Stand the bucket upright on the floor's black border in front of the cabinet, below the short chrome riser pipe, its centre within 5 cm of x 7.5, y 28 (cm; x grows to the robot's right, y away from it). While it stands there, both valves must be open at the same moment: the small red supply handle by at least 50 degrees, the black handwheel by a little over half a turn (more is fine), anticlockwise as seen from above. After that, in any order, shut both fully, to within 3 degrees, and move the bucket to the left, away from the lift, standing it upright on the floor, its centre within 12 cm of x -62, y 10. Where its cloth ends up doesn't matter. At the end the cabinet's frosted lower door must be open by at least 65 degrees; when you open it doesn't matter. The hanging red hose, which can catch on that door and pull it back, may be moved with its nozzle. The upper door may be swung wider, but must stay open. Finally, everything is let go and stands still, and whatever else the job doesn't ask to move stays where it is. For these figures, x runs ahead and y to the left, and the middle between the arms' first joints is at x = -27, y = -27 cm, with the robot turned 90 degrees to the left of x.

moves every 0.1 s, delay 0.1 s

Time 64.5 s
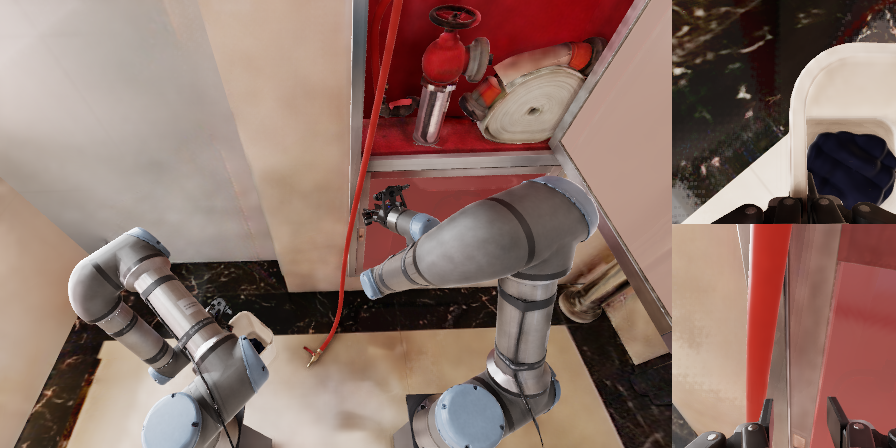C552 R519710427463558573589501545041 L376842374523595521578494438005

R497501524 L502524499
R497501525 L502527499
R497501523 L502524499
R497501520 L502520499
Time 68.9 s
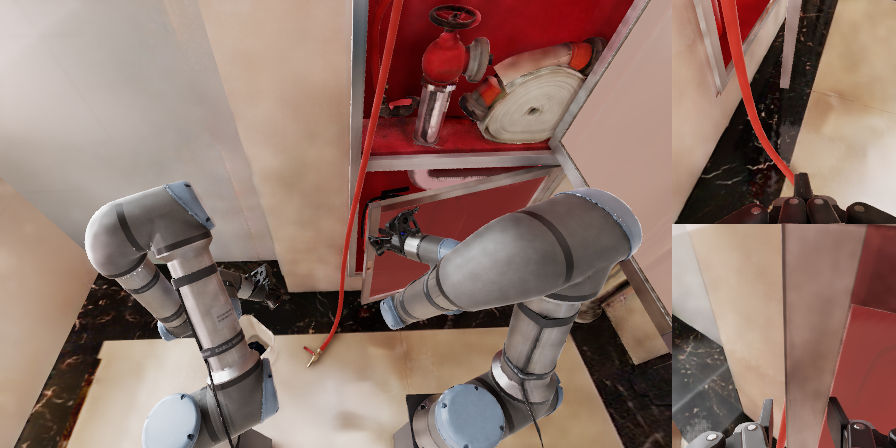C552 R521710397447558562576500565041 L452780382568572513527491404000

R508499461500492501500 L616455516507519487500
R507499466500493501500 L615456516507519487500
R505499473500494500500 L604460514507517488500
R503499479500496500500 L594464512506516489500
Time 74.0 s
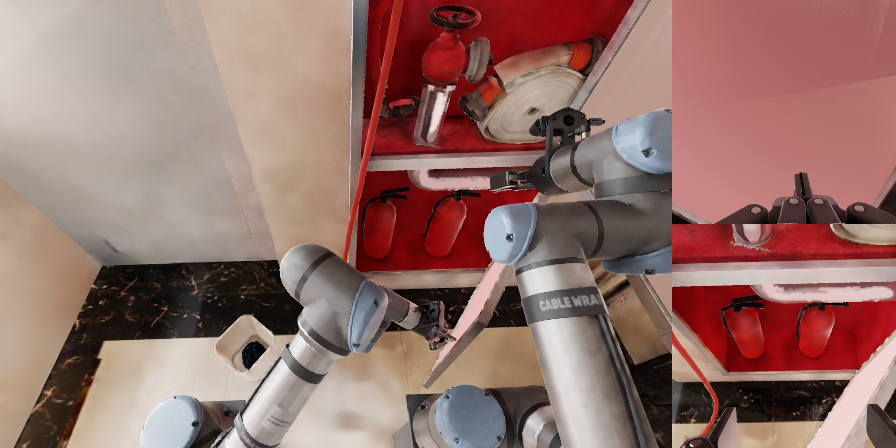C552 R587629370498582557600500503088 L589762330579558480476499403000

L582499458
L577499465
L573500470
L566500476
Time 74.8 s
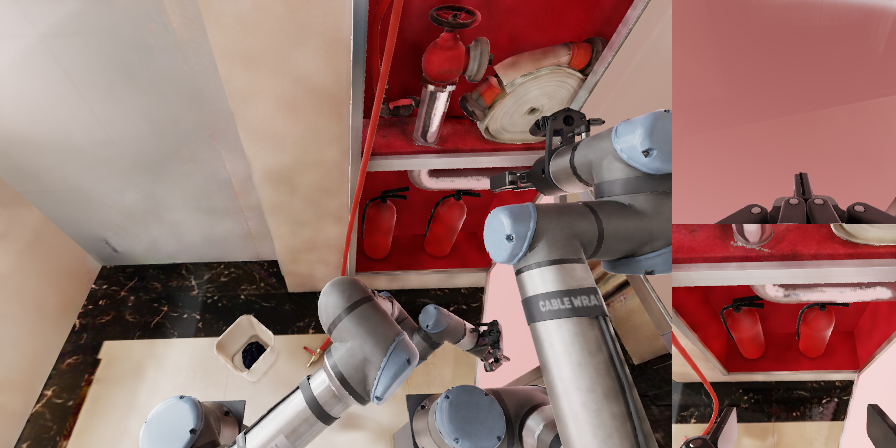C552 R586629370498582557600500503088 L623762317580557480476499403000

L504494499
L480492506500500500540
L462490510500500500540
L445487516501500500540
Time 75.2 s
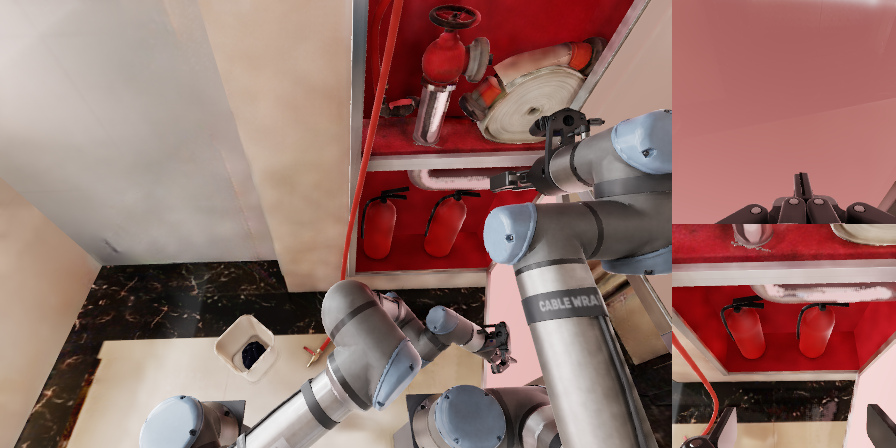C552 R586629370498582557600500503088 L623761317579558480476499403000

L434487519501500500540
L432488519500499500540
L432489519500499499540
L444491515500499499540
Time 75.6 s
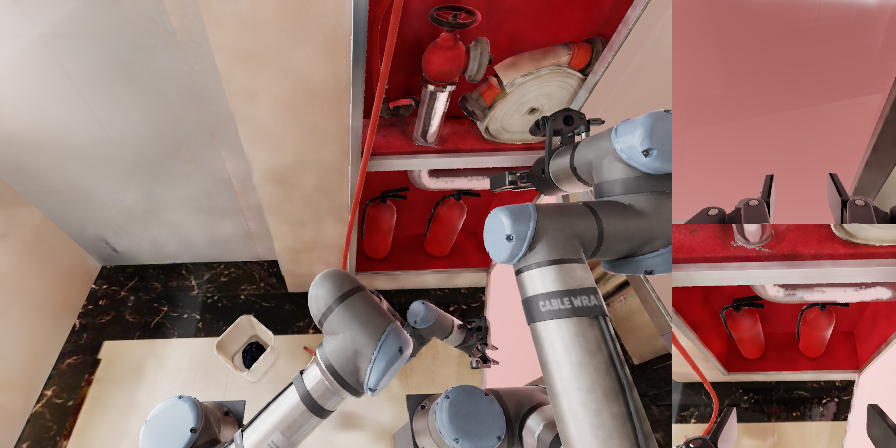C552 R586629370498582557600500503088 L607759320579558480476499403040

L456493512500500499540
L471495508500500500535
L482496505500500500520
L490497503500500500508
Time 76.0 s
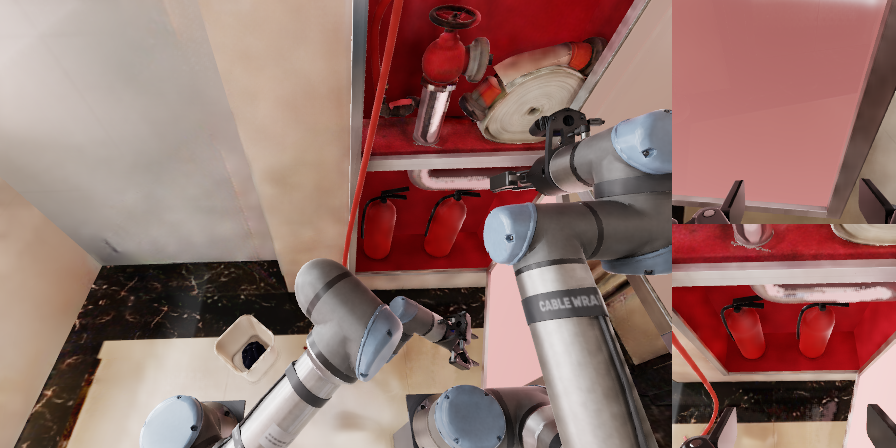C552 R586629370498582557600500503088 L597758322579557480476499403080

L495497502500500500507
L498497502
L499497502
L500498501
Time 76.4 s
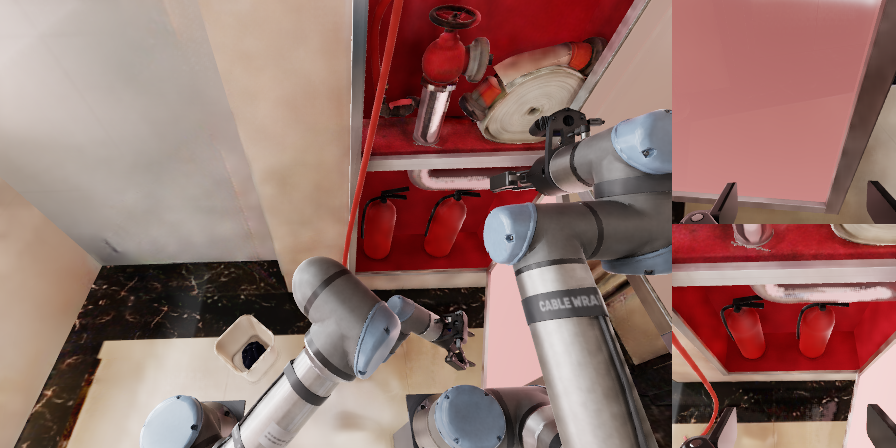C552 R586629370498582557600500503088 L596757323579557480476499403087

hold
hold
hold
hold
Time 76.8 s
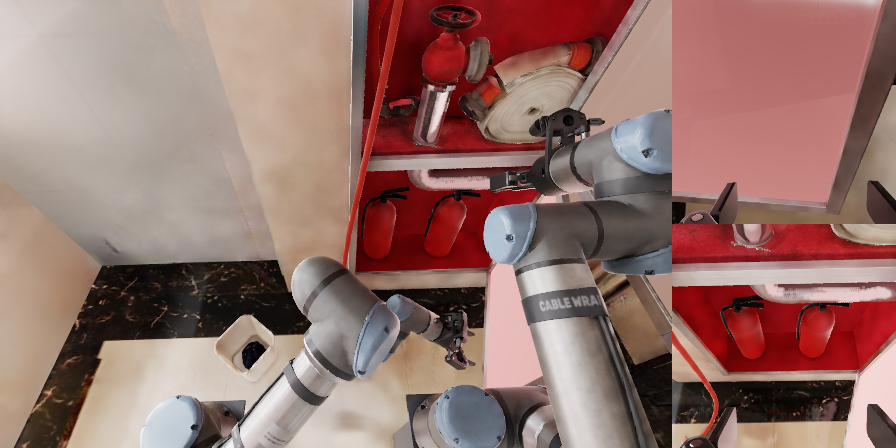C552 R586629370498582557600500503088 L596757323579557480476499403087

hold
hold
hold
hold
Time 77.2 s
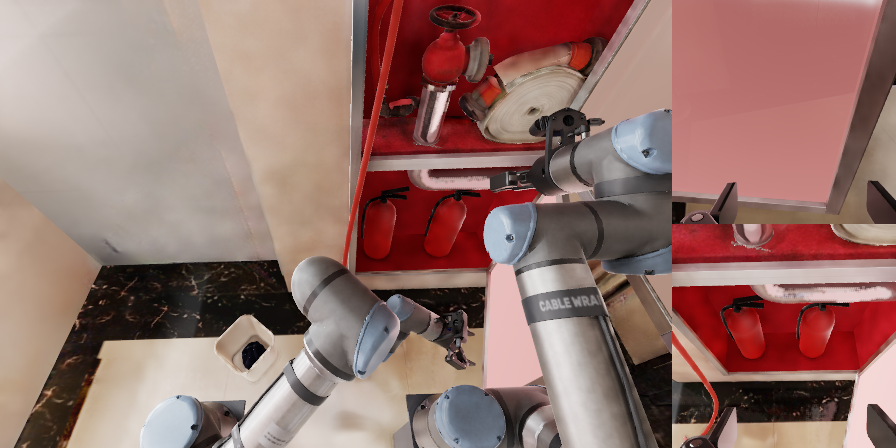C552 R586629370498582557600500503088 L596757323579557480477499403087

hold
hold
hold
hold
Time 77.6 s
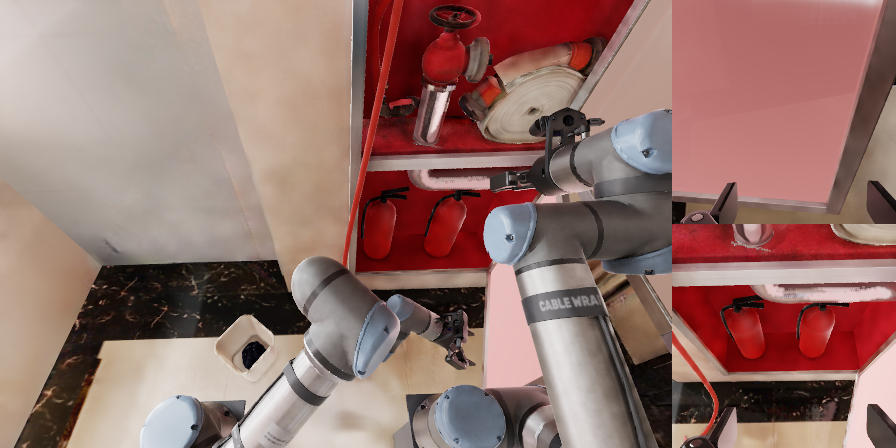C552 R586629370498582557600500503088 L596757323579557480477499403087

hold
hold
hold
hold
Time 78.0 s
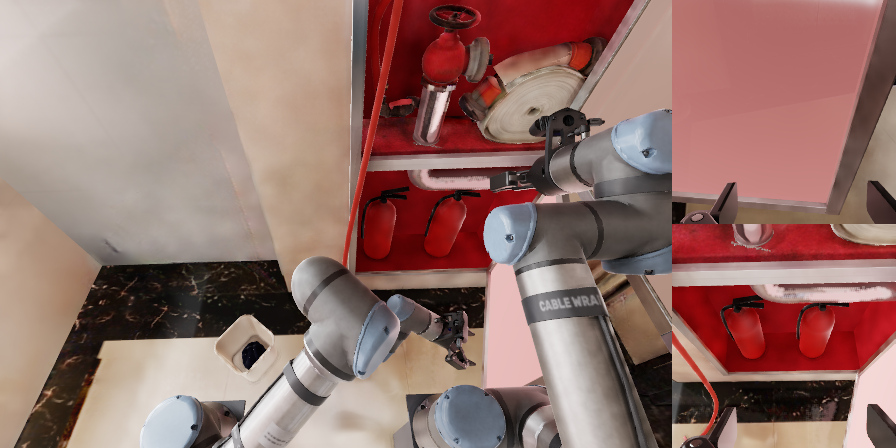C552 R586629370498582557600500503088 L596757323579557480477499403087

done
